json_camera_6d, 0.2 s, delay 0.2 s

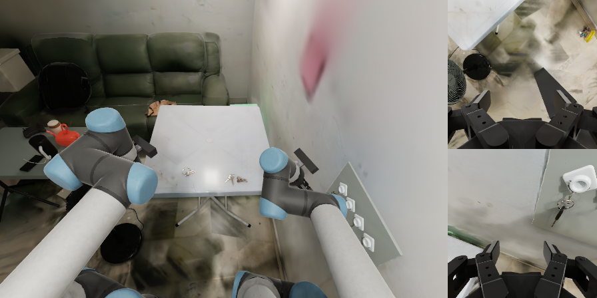R 306 130 807, 58 35 73, 38 68 -63, 60. L -285 126 704, -1 68 73, 79 46 -41, 85. Camera 975, 1 -68 -73
{"right": {"position": [0.306, 0.130, 0.807], "rotation": [0.714, -0.648, -0.263, 0.384, 0.678, -0.627], "gripper": 0.060}, "left": {"position": [-0.285, 0.126, 0.704], "rotation": [0.613, -0.575, 0.542, 0.790, 0.457, -0.409], "gripper": 0.085}}

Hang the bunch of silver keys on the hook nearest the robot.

{"right": {"position": [0.286, 0.126, 0.820], "rotation": [0.655, -0.735, -0.175, 0.540, 0.617, -0.572], "gripper": 0.060}, "left": {"position": [-0.285, 0.126, 0.704], "rotation": [0.613, -0.575, 0.542, 0.790, 0.457, -0.409], "gripper": 0.085}}
